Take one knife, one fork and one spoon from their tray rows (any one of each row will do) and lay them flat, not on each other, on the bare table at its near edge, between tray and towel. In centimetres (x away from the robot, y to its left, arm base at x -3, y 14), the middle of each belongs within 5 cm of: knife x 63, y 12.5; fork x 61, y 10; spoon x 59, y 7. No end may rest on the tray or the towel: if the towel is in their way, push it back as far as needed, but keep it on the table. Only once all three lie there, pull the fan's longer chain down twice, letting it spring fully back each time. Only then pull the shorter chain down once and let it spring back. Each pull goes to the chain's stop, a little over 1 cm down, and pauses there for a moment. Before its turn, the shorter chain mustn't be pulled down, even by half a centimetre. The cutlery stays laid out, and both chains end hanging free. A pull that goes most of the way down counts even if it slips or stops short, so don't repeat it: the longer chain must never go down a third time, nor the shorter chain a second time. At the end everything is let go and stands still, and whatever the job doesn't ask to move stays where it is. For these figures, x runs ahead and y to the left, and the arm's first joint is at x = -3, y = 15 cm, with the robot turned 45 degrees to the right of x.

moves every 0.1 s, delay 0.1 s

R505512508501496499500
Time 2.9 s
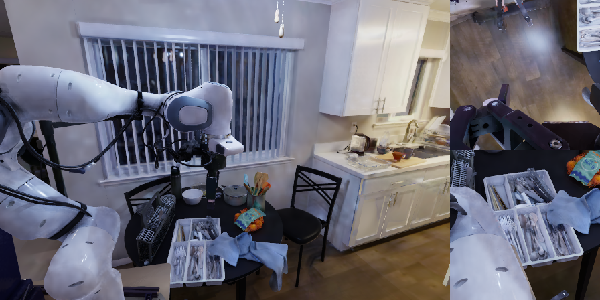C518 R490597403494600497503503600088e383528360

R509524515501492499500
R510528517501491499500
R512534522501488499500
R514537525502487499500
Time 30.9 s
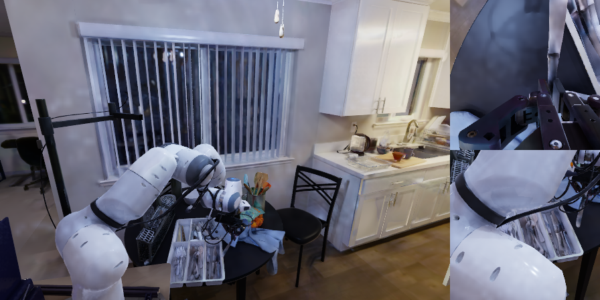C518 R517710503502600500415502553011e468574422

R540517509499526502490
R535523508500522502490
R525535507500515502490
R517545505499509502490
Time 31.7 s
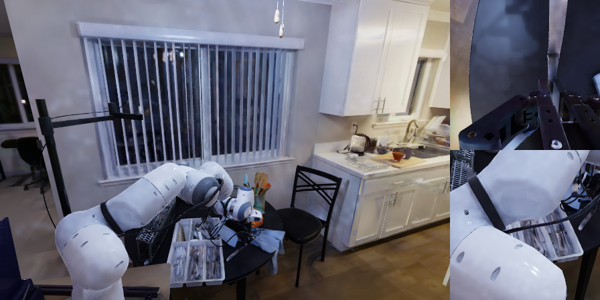C518 R526727505501600499428501570011e471593425

R500524502
R498519502
R497514501
R498511502
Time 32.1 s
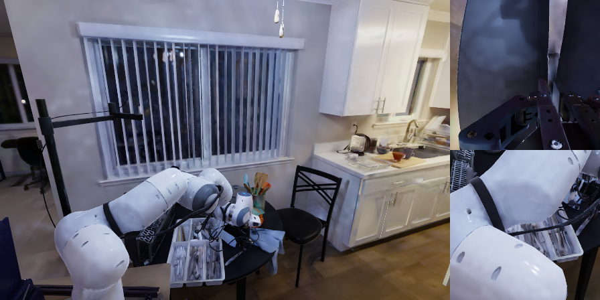C518 R524733505501600498428502570011e470599426

R501507501
R503507501
R504508500
R505507500
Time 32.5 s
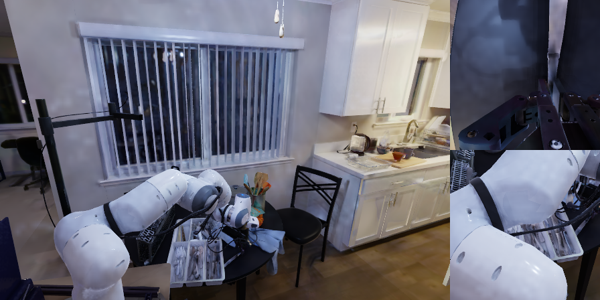C518 R523735505501600498428502570011e470600426

R505508500
R505509501
R505508501
R505506501
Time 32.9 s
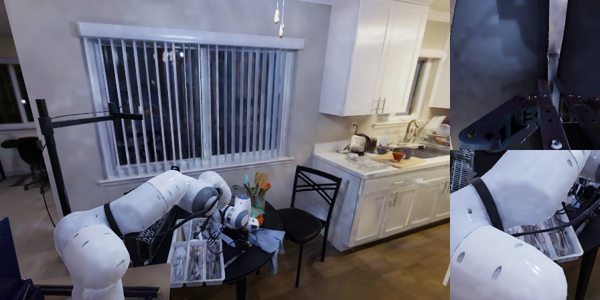C518 R523737505500600498428502570011e470602426

R506504501501501500514
R506502501501501500514
R506501501501501500514
R505502500501501500506
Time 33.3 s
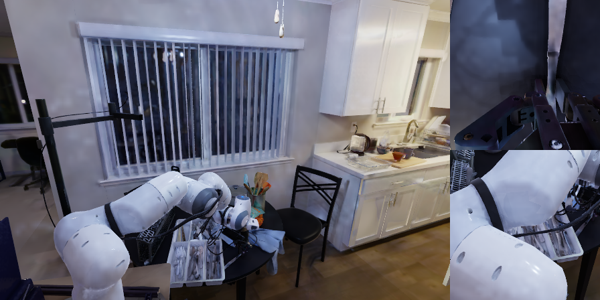C518 R523737505501600499429502570025e470603426

R503502499
R502502499
R501502499
hold
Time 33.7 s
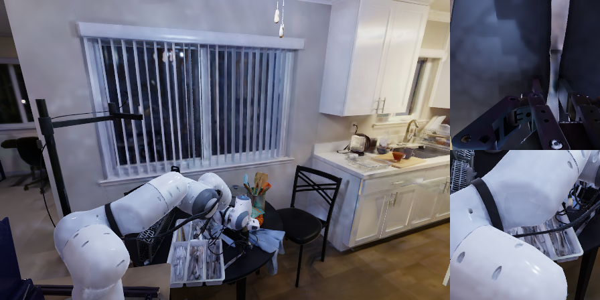C518 R524738505501600499429502570025e470603426

hold
hold
hold
hold
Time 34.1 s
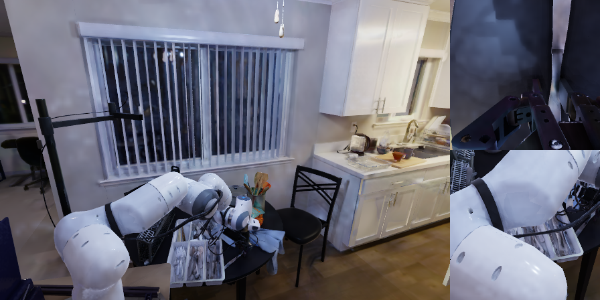C518 R525738505501600499429501571025e470603426

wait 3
R497492497
R495484494
R496468496
R497454497
R492437495
R485428490498498501500
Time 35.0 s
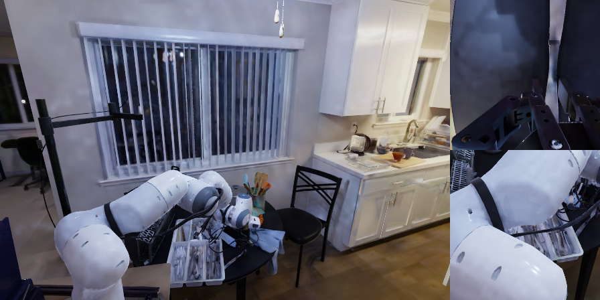C518 R526731507502600502429500571025e470597426

R469441479497494502500
R455458469496489502500
R445474462496485502500
R454484465496487501500
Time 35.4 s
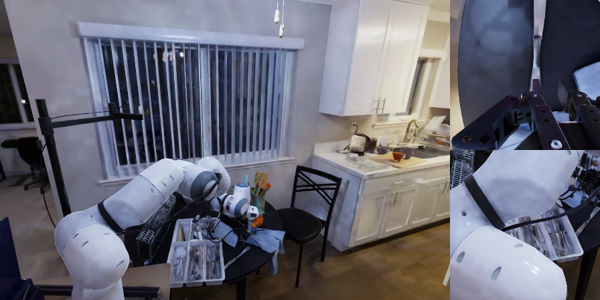C518 R517719506500600502425499566025e469583424

R455488464496486500500
R456488464497485499500
R452487464497483498500
R459486467498485498500
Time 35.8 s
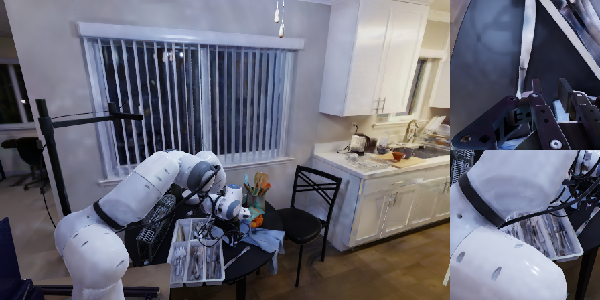C518 R507719501500600502419499558025e467576423

R457485467497485498500
R456484466498484498500
R453485465498483498500
R460485468498486499500
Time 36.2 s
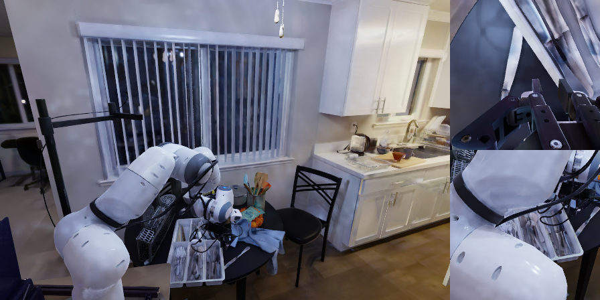C518 R494719495500600502411499546025e464569422

R459485467497485499500
R458485467498484498500
R454486466498483498500
R460486469498486498500
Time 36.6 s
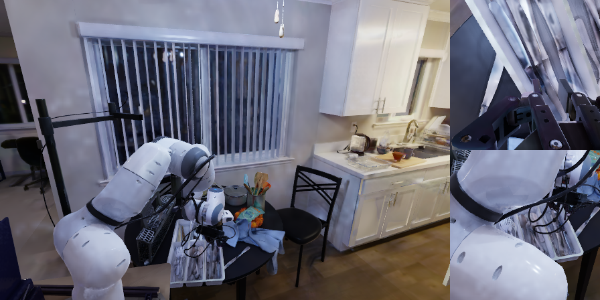C518 R485718490499600502407499537025e461564421

R459486468498485498500
R459485468498484498500
R456486466498483498500
R463486468498486498500
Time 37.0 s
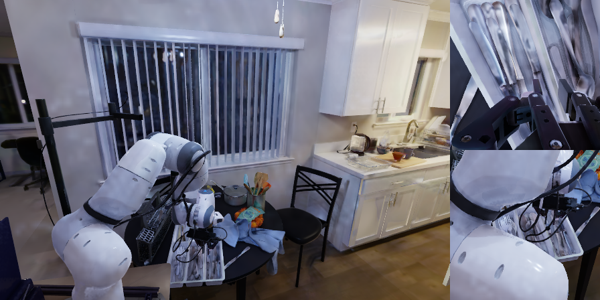C518 R473718485499600501403499525025e458560421

R462486468499485498500
R462486467499484497500
R459486465499483497500
R466487468498486497500
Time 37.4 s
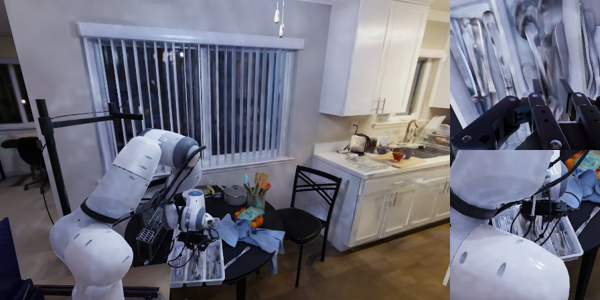C518 R461718480499600501401498513025e453557421

R464486468498486497500
R463486468499485497500
R460487466499484497500
R466487469499487498500
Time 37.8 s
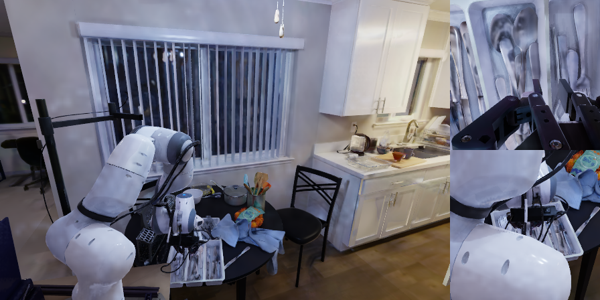C518 R450718474499600501400499500025e447555423

R469494471499488498500
R474500474499490498500
R477504475499491498500
R482504479499493498500
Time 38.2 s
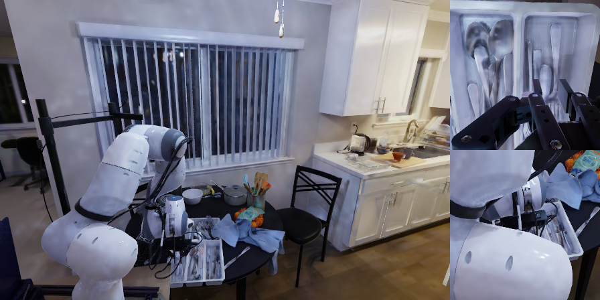C518 R441719470500600501401500489025e442554425

R487508483499496498500
R493510486
R496511488
R497511489
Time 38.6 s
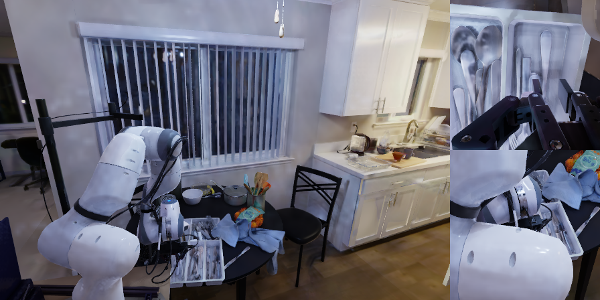C518 R438722467500600500401500486025e438556427

R498510491
R499510493
R499509495
R498509495
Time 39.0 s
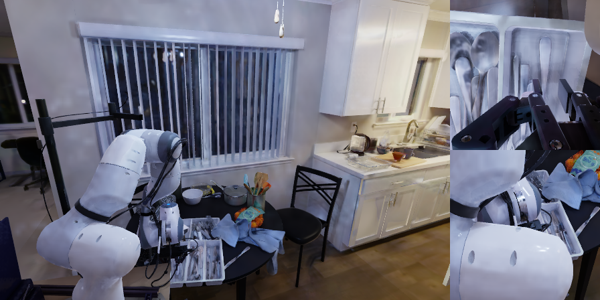C518 R438726466500600500401500486025e438559429

R498506496
R498503495
R499501495
R499499495
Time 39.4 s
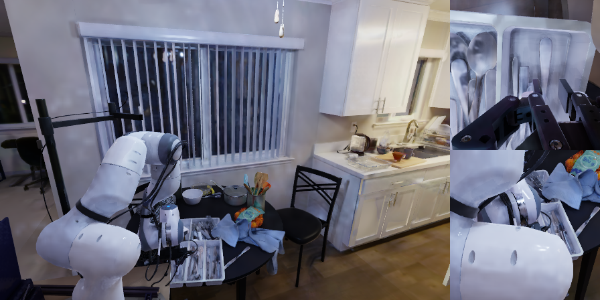C518 R438727466500600500401500486025e437560431

R499498495
R499498495
R499498495
R499498496
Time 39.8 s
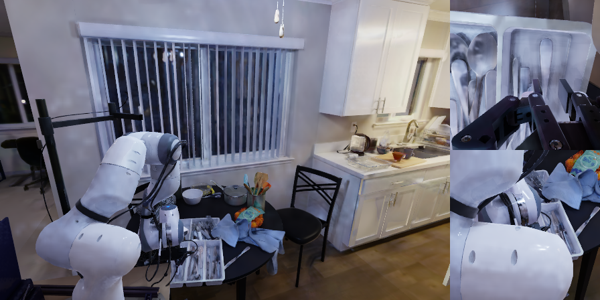C518 R438727466501600500401501486025e437560431

R499498496
R499498497
R499498497
R500498498
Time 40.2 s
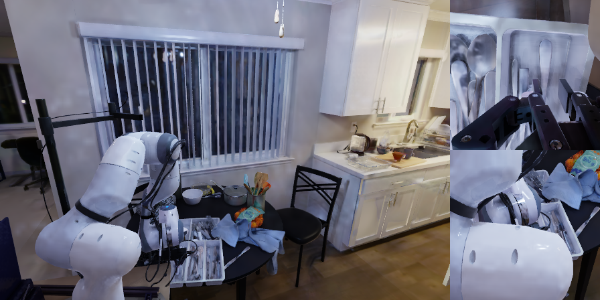C518 R438727465501600500401501486025e436560431

R500497498
R500497499
R500497500
R500497500
R500497500
R500498500
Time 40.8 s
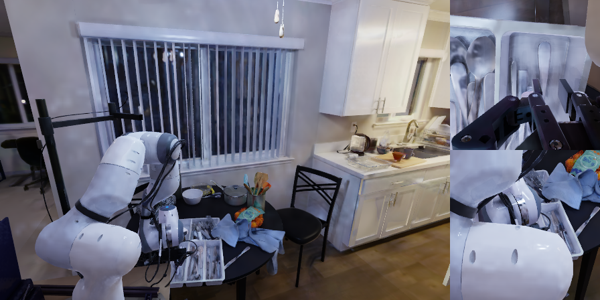C518 R437727465501600500401501486025e436560431

hold
hold
hold
hold
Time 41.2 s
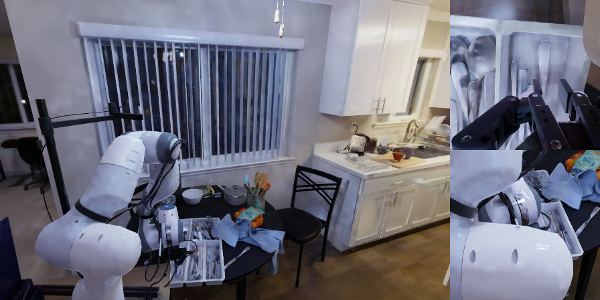C518 R437727465501600500401501486025e436560431

hold
R500506500
R500512501
R500517501
R500522502
R500522503
R500523506
R500522507
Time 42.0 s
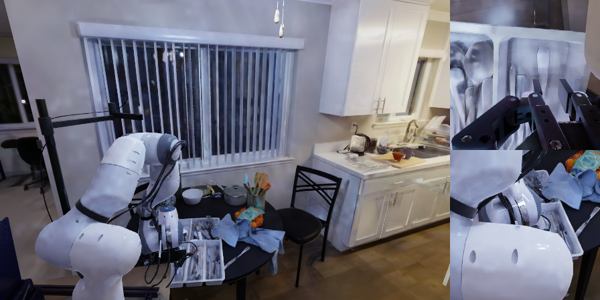C518 R437729463501600499401501486025e436562432

R501519508
R501519508
R501519507
R501519507
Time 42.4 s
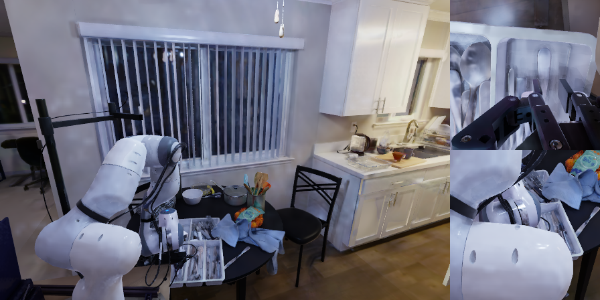C518 R437732464501600499401501485025e436564433

R501519507
R501518507
R501518507
R501516507
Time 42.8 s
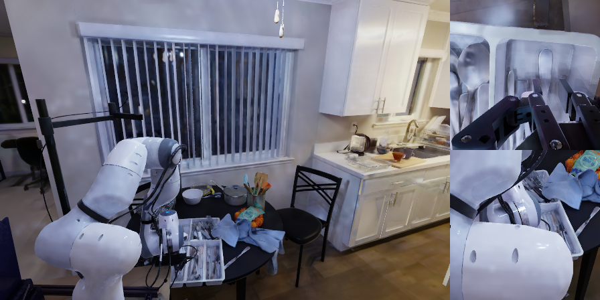C518 R437734464501600499401501485025e436566434

R500514507
R500512507
R500511507
R501511506
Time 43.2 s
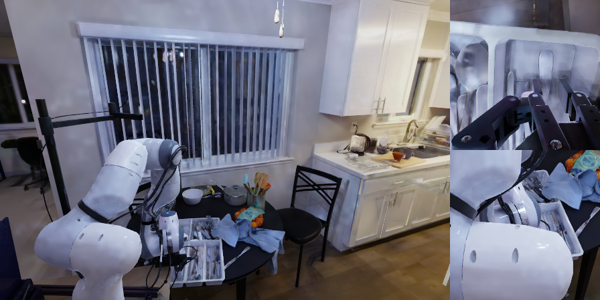C518 R437735464501600499401501485025e436567435

R501511506
R501510505
R500508504
R500505502
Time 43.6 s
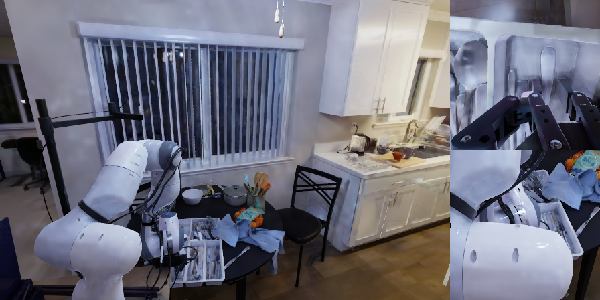C518 R437737465501600500401501485025e435569436

R500502501
hold
R500500500500500501476
R500500500500500501476
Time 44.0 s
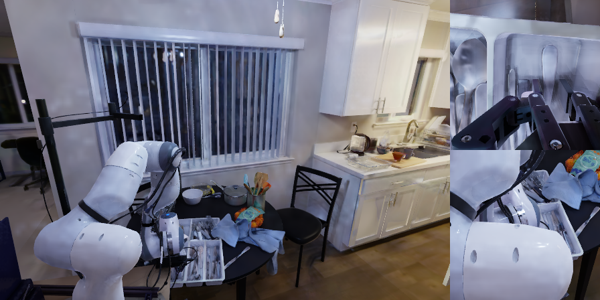C518 R437737465501600500401501486022e435570436

R500501499500500501478
R500500498500500500488
R500500498500500500489
R500500498500500500489
R500500498500500501489
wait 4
R498492496
R496485494
R498471496
R499458499
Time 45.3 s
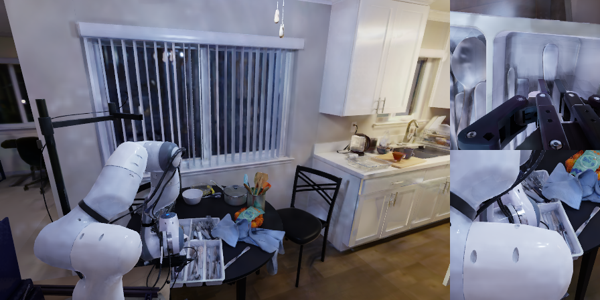C518 R437737466501600500401501486012e435568435

R501440500
R503427498
R513421495
R522420493497497499490
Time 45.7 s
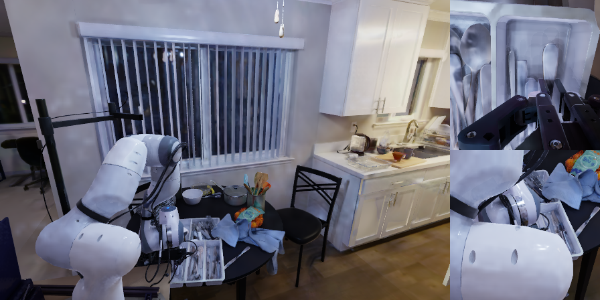C518 R437725470500600503401500489012e438559429

R521438489497496499490
R515457486497496498490
R507475484497496499490
R499486484497495499490
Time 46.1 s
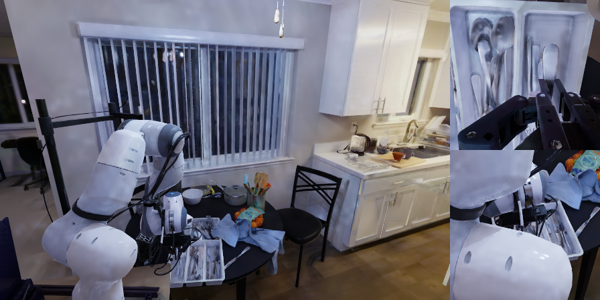C518 R442712470500600503401501489012e442548420

R498490486497495499490
R500490488497495499490
R502489491498496499490
R503489495
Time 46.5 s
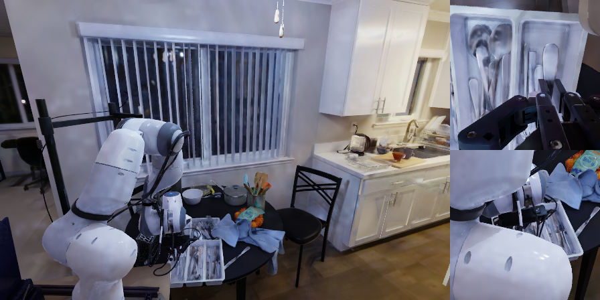C518 R441711468500600501401500486012e442546418

R503492497
R502496498
hold
R499502500
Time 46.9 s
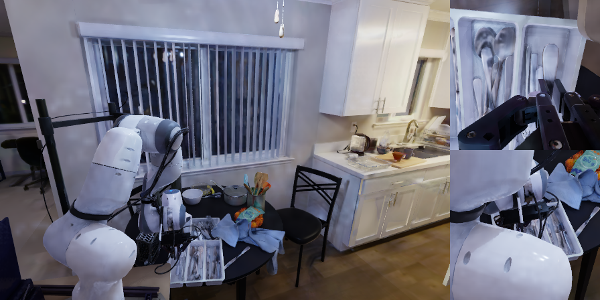C518 R442708467501600500401501485012e442545416

R499503501
R500503502
R500503502
R500503502
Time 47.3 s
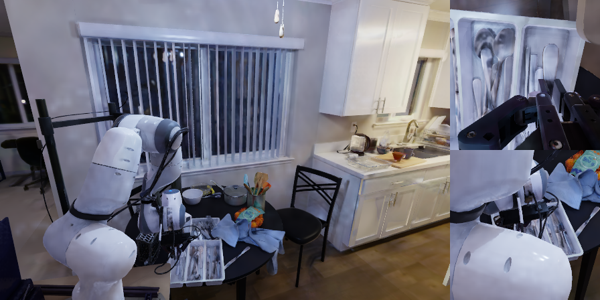C518 R442709466501600500401501484012e442545416

R500503502
R500503502
R500503502
R500503502
R500503503
R500502503
R500501503
R500501503
hold
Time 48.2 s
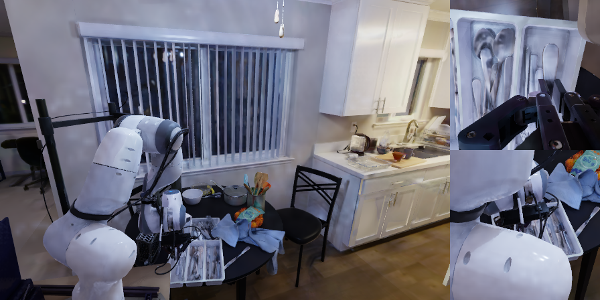C518 R442709467501600500401501484012e442545417

hold
hold
hold
hold
R514500503500506500490
